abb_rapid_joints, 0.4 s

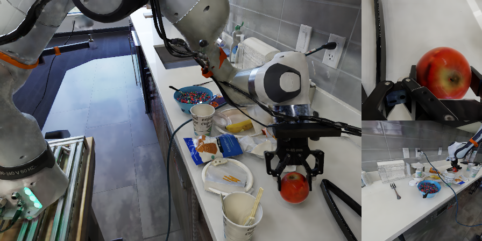R joints -6 46 -1 -90 -38 128 -48, 660 -186 53, -9 -50 -86, -93 36 -11, 69. Camera 300 -542 560, 16 82 -55, 97 -22 -5
MoveAbsJ [-6.4,46.2,-0.9,-90.3,-38.4,128.0,-48.2], vmax, fine, tool0;
g_MoveTo 68.6;

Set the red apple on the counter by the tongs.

MoveAbsJ [-6.2,49.0,-1.4,-87.8,-38.8,128.4,-47.8], vmax, fine, tool0;
g_MoveTo 28.0;
